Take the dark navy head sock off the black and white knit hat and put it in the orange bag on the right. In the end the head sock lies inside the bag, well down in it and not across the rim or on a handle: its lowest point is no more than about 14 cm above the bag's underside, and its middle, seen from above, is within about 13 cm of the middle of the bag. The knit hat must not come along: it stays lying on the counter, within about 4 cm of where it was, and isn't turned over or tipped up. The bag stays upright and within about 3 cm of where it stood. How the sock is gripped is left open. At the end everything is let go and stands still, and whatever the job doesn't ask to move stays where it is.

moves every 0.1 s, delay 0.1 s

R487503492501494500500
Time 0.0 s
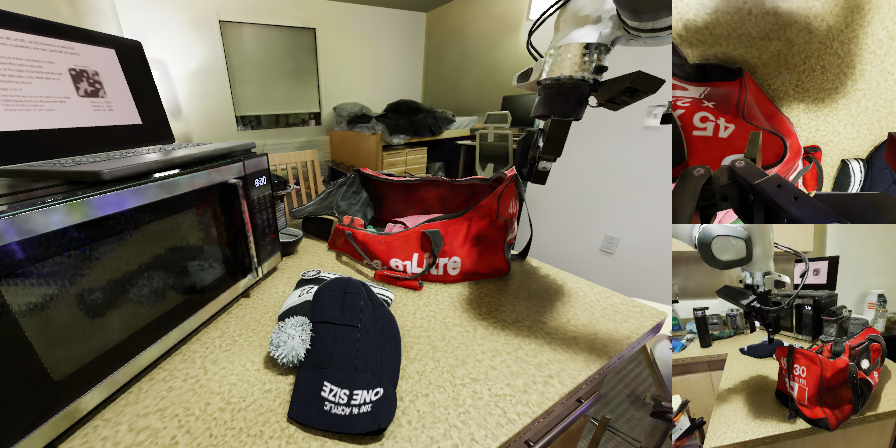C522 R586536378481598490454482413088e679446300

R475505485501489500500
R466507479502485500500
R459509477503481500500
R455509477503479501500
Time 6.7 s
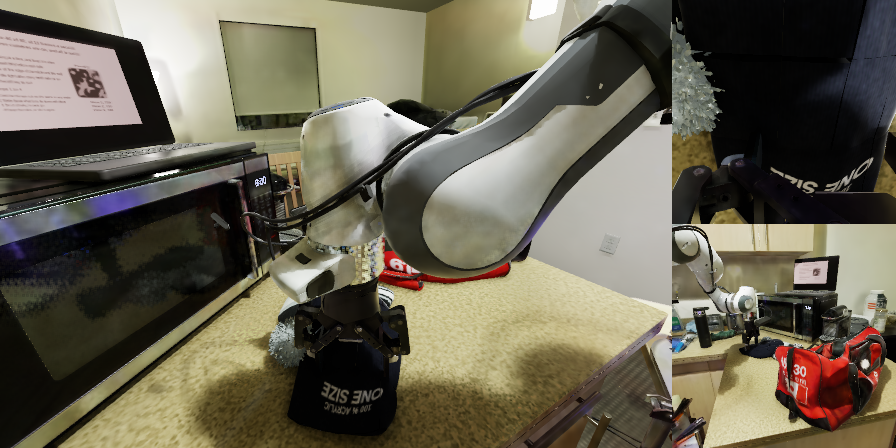C522 R499587324501600500599499487088e601462314

R505511499
R505509499
R505507499
R505506499
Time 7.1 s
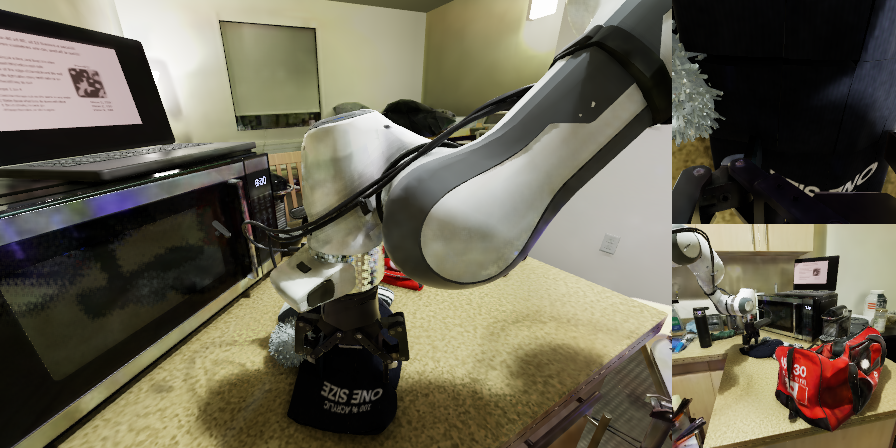C522 R499589324501600500599499487088e600463314

R506505499
R506505499
R506505500
R506505500
R506504500
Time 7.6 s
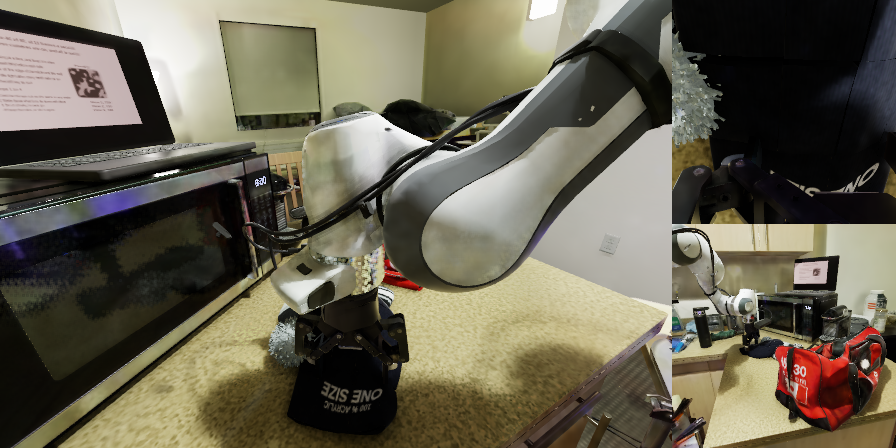C522 R499590324500600500599500487088e600463314

R506503499
R506501499
R505501500
R505501500
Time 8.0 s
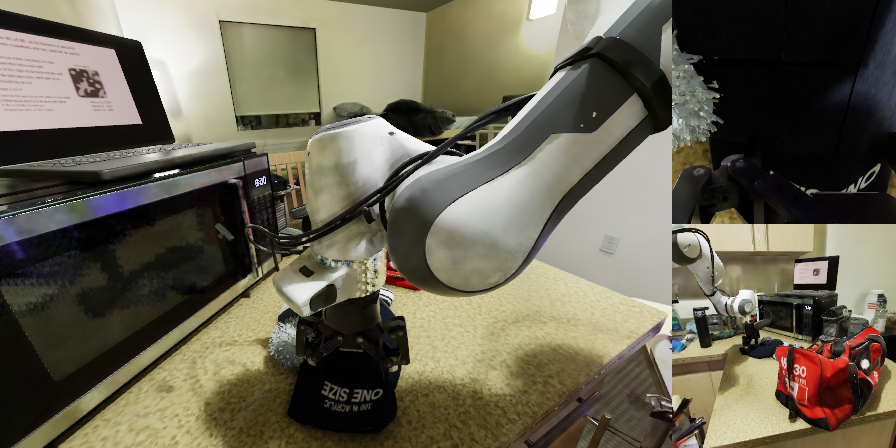C522 R499590324500600500599500487088e600463314

R505500500500501500460
R505500500500501500460
R506499500500501499460
R506501501500501499460
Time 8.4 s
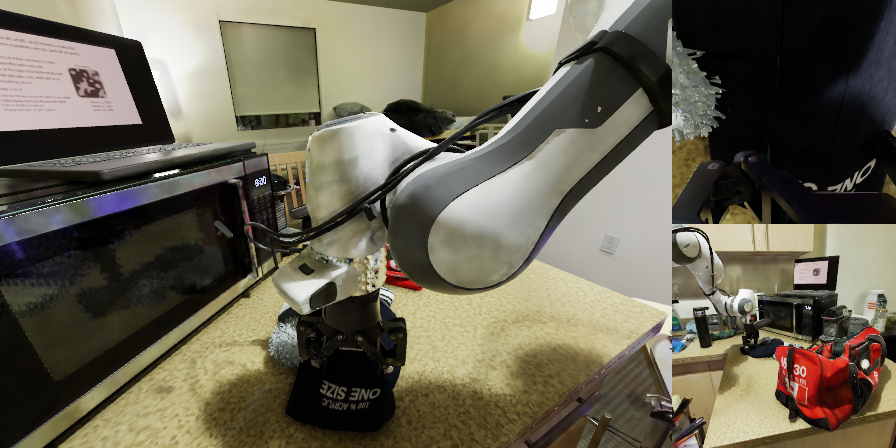C522 R498589324499600500599501487072e600463314

R506503502500501499460
R507505501500501498460
R508507501500501498460
R510510501500501497460
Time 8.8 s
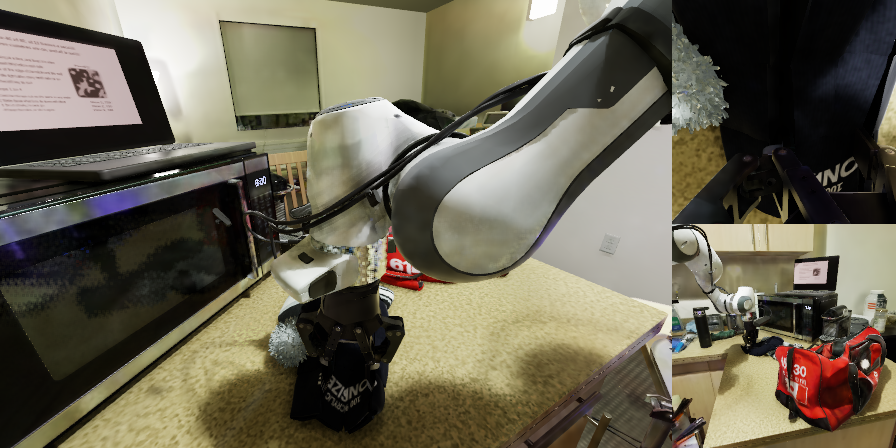C522 R497586324497600500599503487040e602461314

R512516501500501496466
R513519502500501495479
R513520502500501495488
R513520502500501495492
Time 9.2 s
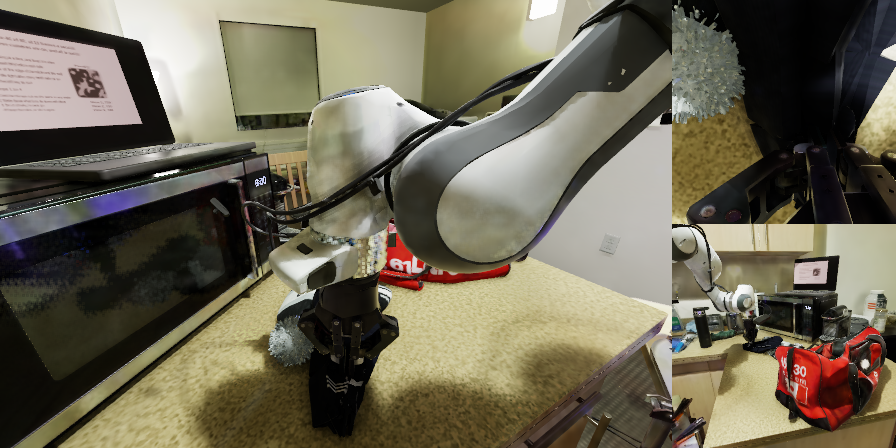C522 R497584323496600500599504487009e603460314

R513520502500501495492
R513520502500501495492
R513520502500501495492
R513520502500501495492
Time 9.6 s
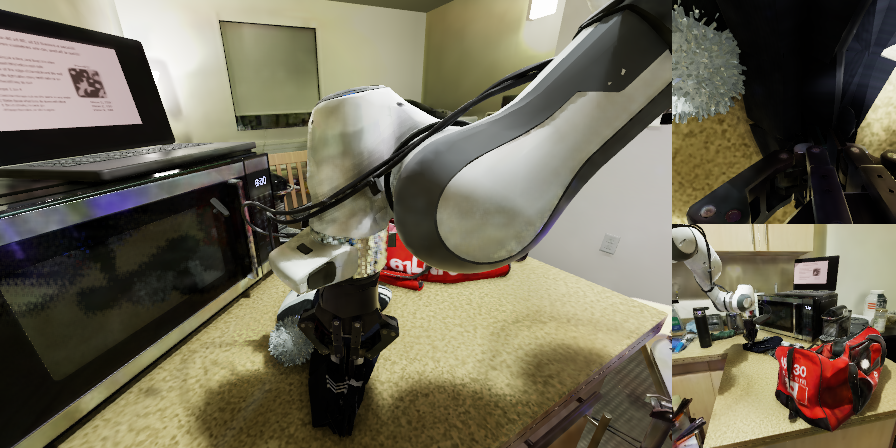C522 R497584323496600500599504487009e603460314

R513520502500501495492
R513520502500501495492
R513520502500501495492
R513520502500501495492
R513520502500501495492
R513520502500501495492
R515506502500501495492
R517492501500501495492
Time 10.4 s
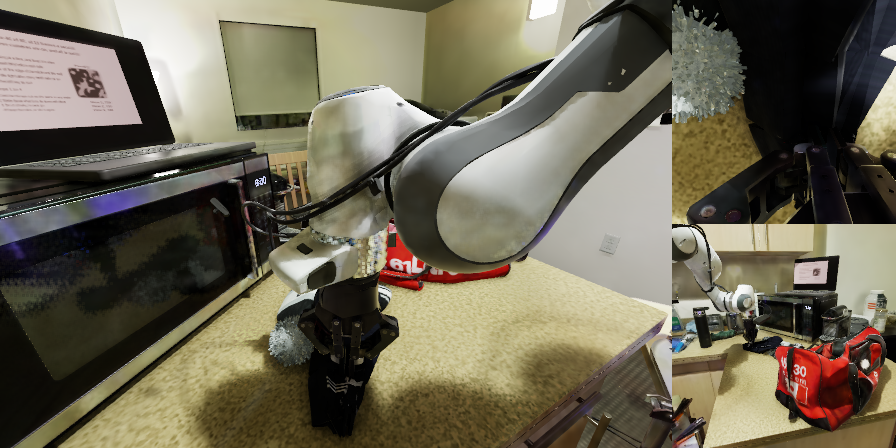C522 R497584323496600500599504487009e603460314

R519477501500501495492
R520462501500501495492
R518444501500501497492
R516430501
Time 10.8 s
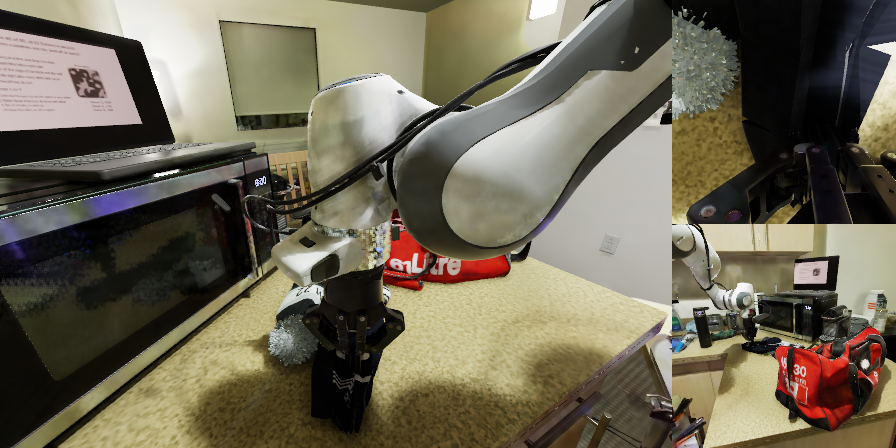C522 R499580323498600500599502487008e605459314

R515421504
R514417507
R515418516
R515420523
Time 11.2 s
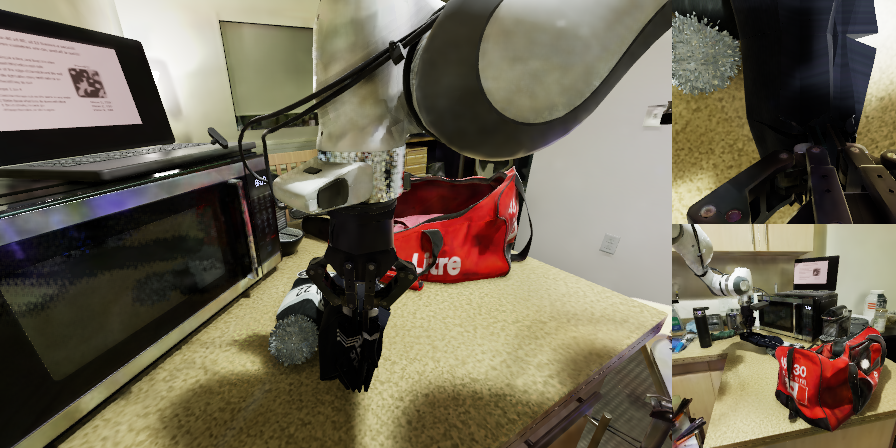C522 R502561324498600500599502487008e614453313

R512442520
R508463514
R505481507
R503490503499498497492
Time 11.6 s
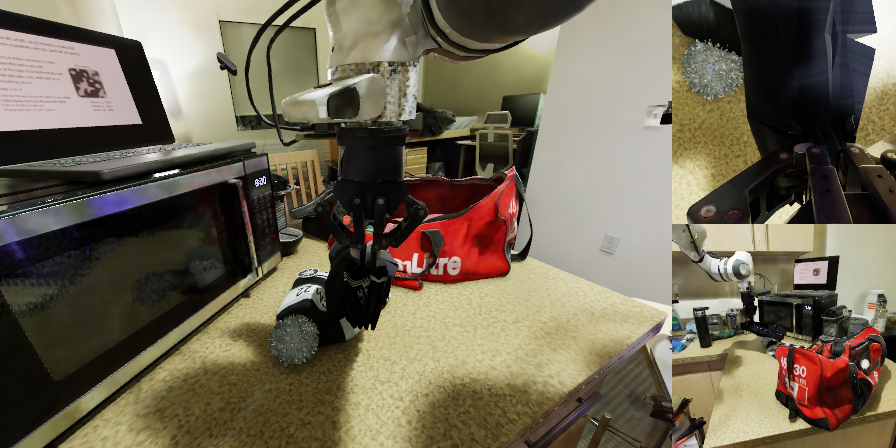C522 R505546329498600500599502484008e621449314

R502491502499498497492
R501491502500498498492
R499491503
R498493503
